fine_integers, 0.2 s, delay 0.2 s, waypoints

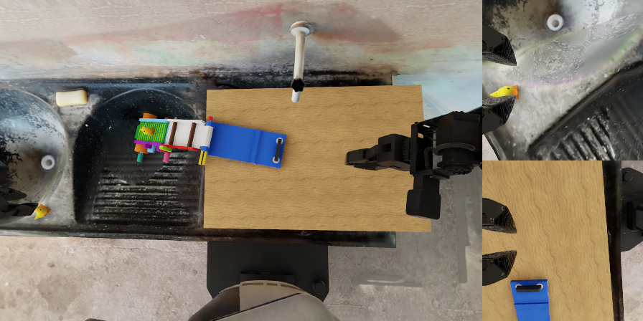R 361 -213 161, -5 41 -91, 18 90 39, 24. L 260 703 68, 6 2 -100, -57 -82 -5, 41. Camera 281 -5 890, 12 9 -99, 1 -100 -9
36057,-21293,16051,-2623,-29814,-6298,2370,25998,70269,6779,-29672,9266,-808,4134

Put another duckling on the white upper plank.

36019,-21327,16054,-2724,-29930,-6337,2426,21553,70881,6361,-30244,7581,-91,4212
